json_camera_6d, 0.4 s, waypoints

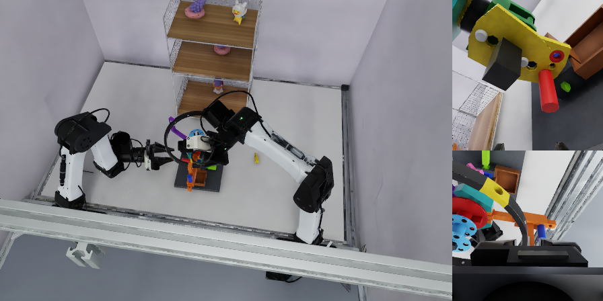R -69 32 1105, -51 48 71, 10 86 -51, 30. L -204 16 1326, 98 0 19, -7 93 37, 34. Camera 1202, 1 -54 -84
{"right": {"position": [-0.069, 0.032, 1.105], "rotation": [0.854, 0.190, 0.484, 0.097, 0.856, -0.507], "gripper": 0.030}, "left": {"position": [-0.204, 0.016, 1.326], "rotation": [0.172, 0.378, -0.910, -0.071, 0.926, 0.371], "gripper": 0.034}}

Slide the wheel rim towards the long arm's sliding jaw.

{"right": {"position": [-0.070, 0.031, 1.104], "rotation": [0.854, 0.195, 0.483, 0.089, 0.858, -0.505], "gripper": 0.030}, "left": {"position": [-0.198, 0.027, 1.329], "rotation": [0.156, 0.381, -0.911, -0.080, 0.925, 0.373], "gripper": 0.034}}
